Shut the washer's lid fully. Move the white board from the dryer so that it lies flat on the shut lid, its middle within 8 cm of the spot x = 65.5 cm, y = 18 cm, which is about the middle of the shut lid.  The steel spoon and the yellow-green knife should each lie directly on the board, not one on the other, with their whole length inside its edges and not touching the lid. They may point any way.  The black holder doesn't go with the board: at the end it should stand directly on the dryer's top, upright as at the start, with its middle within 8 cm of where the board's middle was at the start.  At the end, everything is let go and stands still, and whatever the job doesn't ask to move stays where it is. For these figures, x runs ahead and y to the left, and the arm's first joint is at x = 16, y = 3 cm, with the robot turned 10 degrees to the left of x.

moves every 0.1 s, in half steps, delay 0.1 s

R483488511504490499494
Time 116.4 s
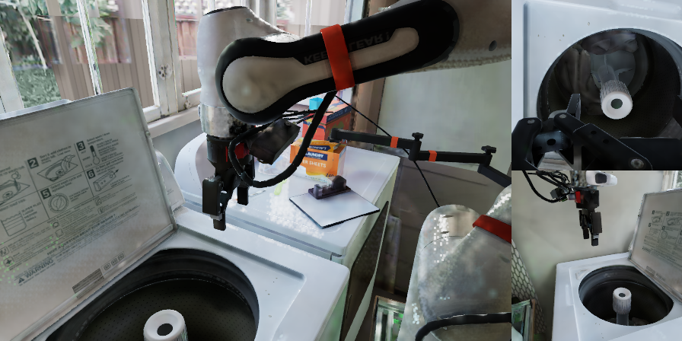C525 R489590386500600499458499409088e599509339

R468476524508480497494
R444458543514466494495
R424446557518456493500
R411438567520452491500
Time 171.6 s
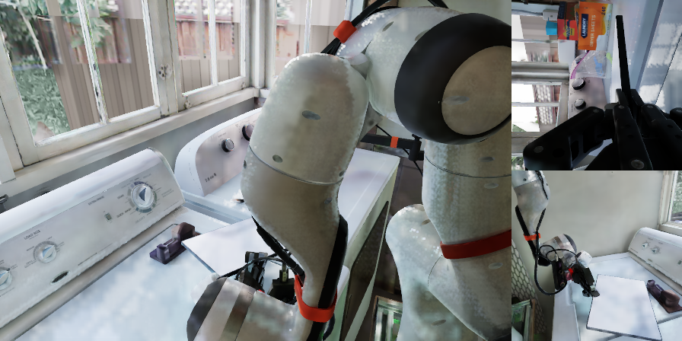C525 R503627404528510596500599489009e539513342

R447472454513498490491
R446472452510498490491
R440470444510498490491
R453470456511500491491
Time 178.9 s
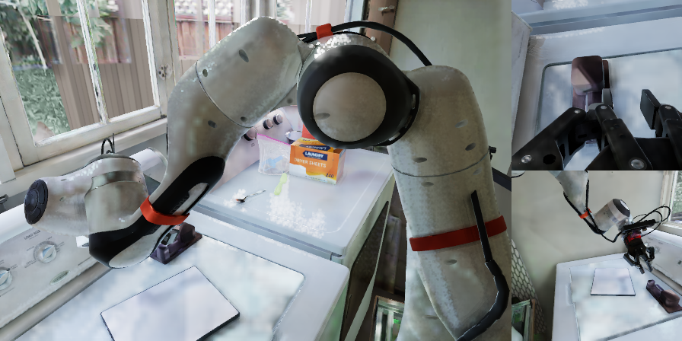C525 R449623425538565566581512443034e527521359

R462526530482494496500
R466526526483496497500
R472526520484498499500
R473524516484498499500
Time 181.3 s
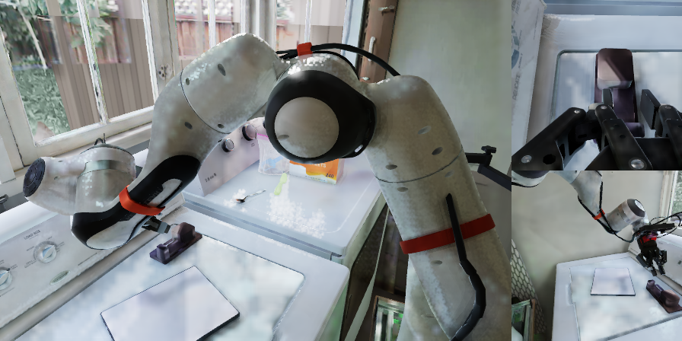C525 R442626433539571559584500445034e520527364

R526540534501502501540
R536558546500502500540
R538562549501502499532
R536556544503502500523
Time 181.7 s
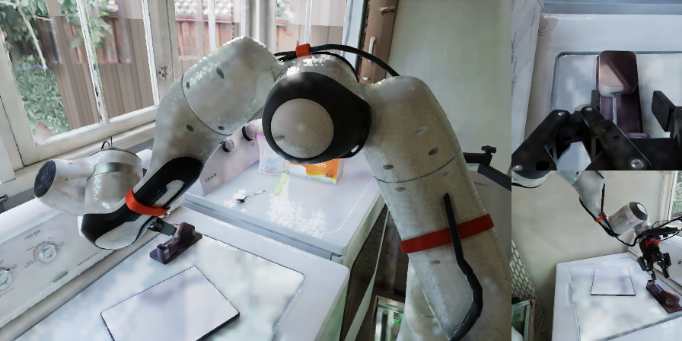C525 R445632438539572558583499444064e520528366

R527542532504500501513
R521530524
R517522520506498500500
R516516518508498500500
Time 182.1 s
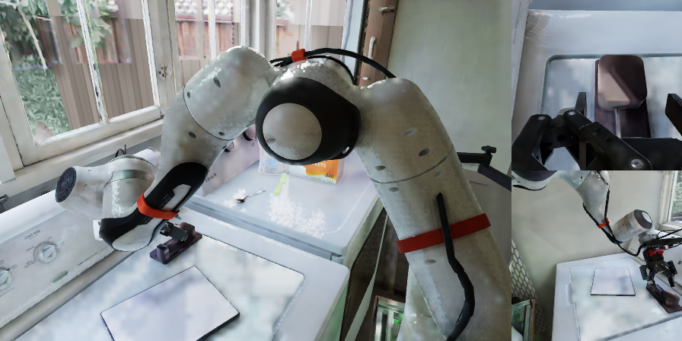C525 R448638443540573556583499444078e519529368

R514516517508498500500
R514516517508498500500
R513516515507498501500
R514514517507500501500
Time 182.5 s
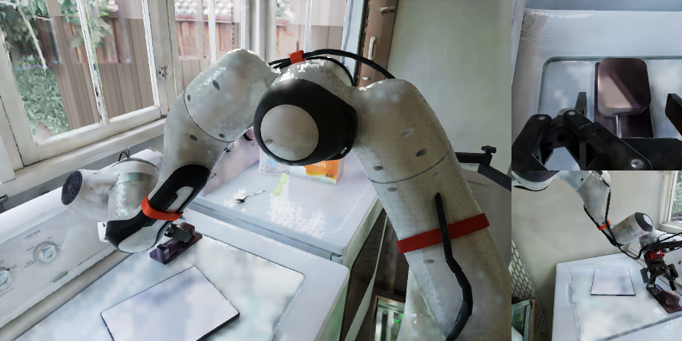C525 R449640444540572557583498444078e519530369

R513512515507500501500
R510508513507500501500
R509506508508498500500
R506502506508498500500
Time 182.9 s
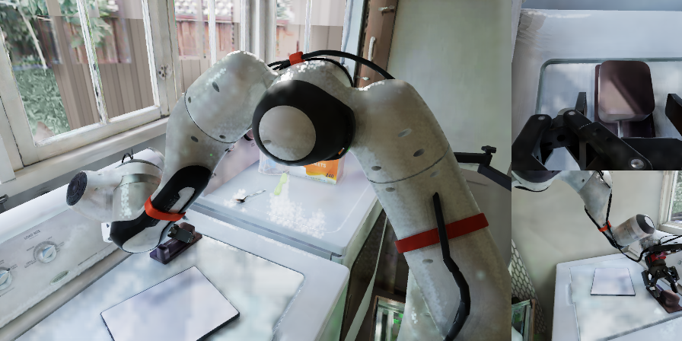C525 R450642446540573556583498444078e518530370

R506502503508498500500
R506500503507498501500
R506500503507498501500
R506500500507500501500
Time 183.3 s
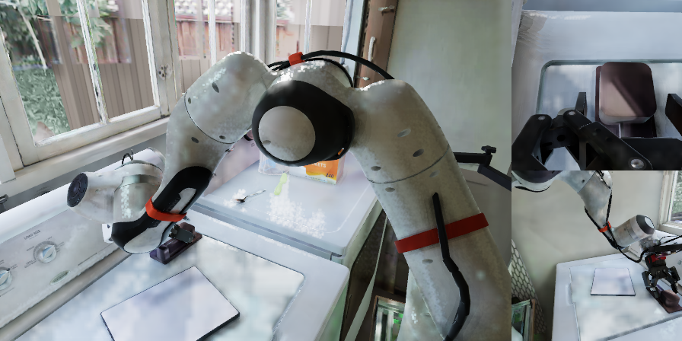C525 R451642446539572558583499444078e518530370

R504500499
R503498497
R500496497
R500496497
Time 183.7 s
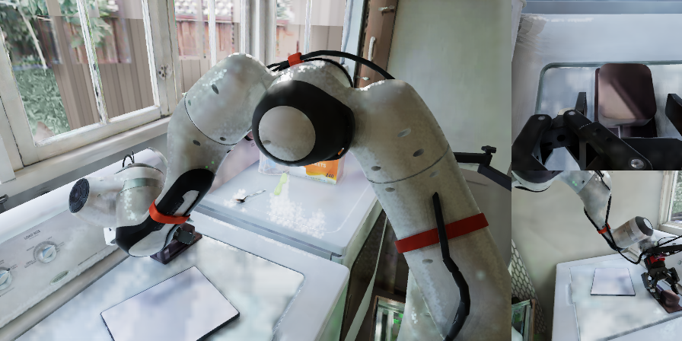C525 R451643447539570559583501444078e518530370

R500494497
R501494499
R501496499
R503496500
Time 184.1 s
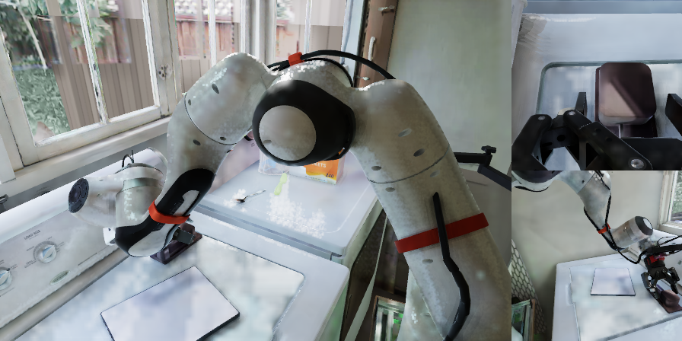C525 R451642446539570559583501444078e519530370

hold
hold
hold
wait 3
R500500500499500499460
